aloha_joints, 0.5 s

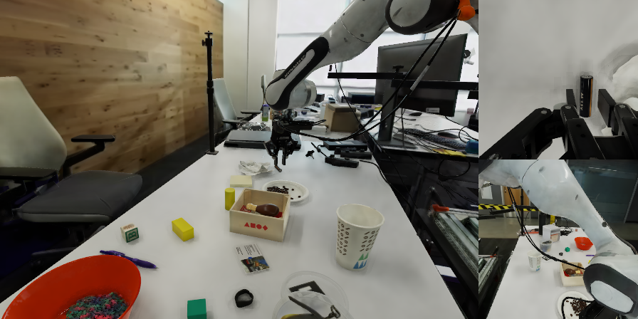R joints -22 42 -15 -93 13 133 19, 563 -386 36, -2 2 -100, 87 50 -1, 30. Camera 447 580 384, 27 -90 -33, -96 -28 1
[-0.381, 0.733, -0.259, -1.621, 0.234, 2.314, 0.337, 0.33]

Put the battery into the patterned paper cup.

[-0.384, 0.773, -0.251, -1.616, 0.248, 2.373, 0.327, 0.34]
